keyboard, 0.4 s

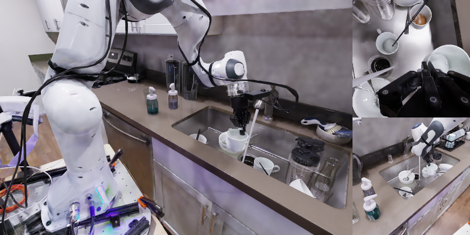R 293 412 646, 15 93 -33, -80 -8 -59, 6. Camera 468, 0 46 89, 100 1 0

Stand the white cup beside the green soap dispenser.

> a47 r48 w26 e15 x5
